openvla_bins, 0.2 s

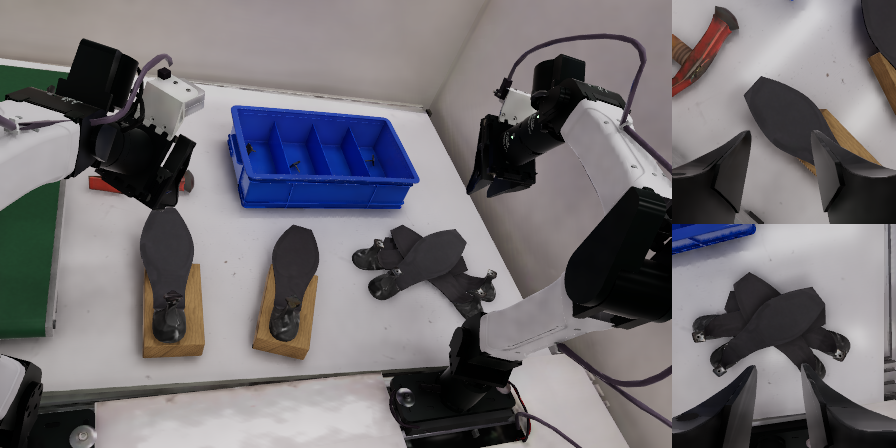R 242 -65 902, -31 21 93, 95 14 29, 35. L -242 -51 742, 23 7 97, 83 50 -24, 48. Camera 715, 30 -65 -69

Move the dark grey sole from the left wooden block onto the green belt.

128 128 128 128 128 128 106 136 142 115 122 150 143 139
